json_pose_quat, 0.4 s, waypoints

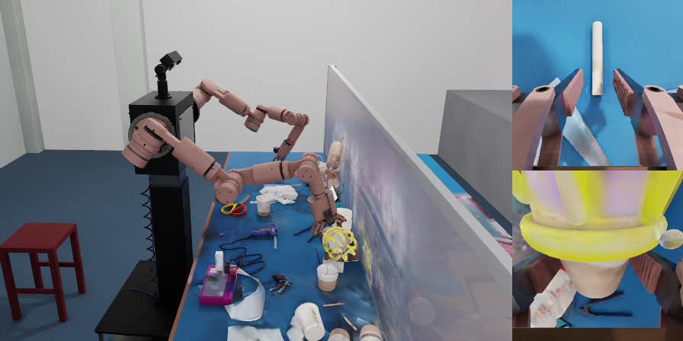R 632 -303 80, 28 15 -95, -87 -37 -32, 66. L 367 446 64, -46 20 -87, 40 92 0, 36. Camera 510 -1775 870, -10 93 -34, 99 10 0
{"right": {"position": [0.632, -0.303, 0.080], "rotation": [0.143, -0.824, 0.543, -0.078], "gripper": 0.066}, "left": {"position": [0.367, 0.446, 0.064], "rotation": [0.253, -0.195, -0.946, -0.054], "gripper": 0.036}}

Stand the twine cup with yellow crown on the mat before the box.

{"right": {"position": [0.593, -0.281, 0.114], "rotation": [0.115, -0.859, 0.459, -0.195], "gripper": 0.063}, "left": {"gripper": 0.038}}
